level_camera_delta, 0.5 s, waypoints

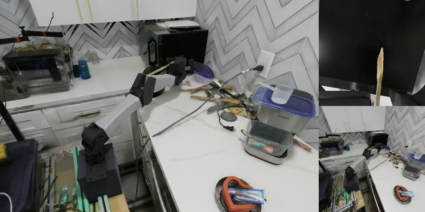R 50 409 1064, -13 -5 99, 16 98 7, 73. Camera 563, -1 57 82, 100 1 0

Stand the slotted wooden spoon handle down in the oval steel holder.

R502509501495501503500
